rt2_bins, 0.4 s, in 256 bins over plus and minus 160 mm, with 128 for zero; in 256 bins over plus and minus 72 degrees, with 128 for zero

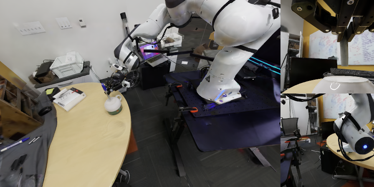R 631 -73 167, 47 88 -11, 88 -47 1, 15. Camera 422 375 558, 1 -71 -70, -99 9 -10

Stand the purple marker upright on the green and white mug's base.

0 128 128 128 128 128 128 255
